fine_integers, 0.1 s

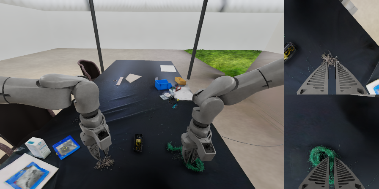R 197 -215 39, -1 -1 -100, -1 100 -1, 12. L 200 189 93, 0 0 -100, -66 75 0, 22. Base. Camera -118 22 589, 87 -3 -50, -3 -100 1
19663,-21542,3918,183,-31270,146,1227,20001,18878,9324,-11118,29377,-62,2208,0,0,0

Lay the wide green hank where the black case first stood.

19222,-26227,3671,301,-31371,98,446,19998,18878,9340,-11127,29368,-52,2146,-4,-11,3
